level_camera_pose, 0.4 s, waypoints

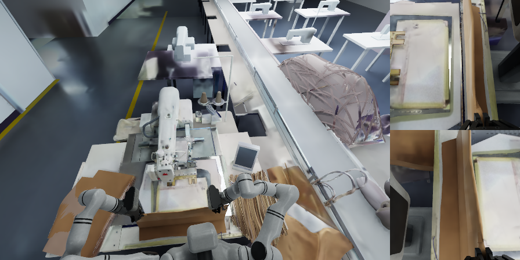R 72 958 290, -35 94 2, -9 -5 99, 9. L -296 960 255, 33 94 7, 9 4 -99, 8. Camera 1207, -1 75 66, 100 2 0
R518740322465594502491495599009 L426740314533594507509504401008

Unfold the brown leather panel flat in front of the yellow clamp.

R518743325465594503491493599000 L426743317533594509509506401000
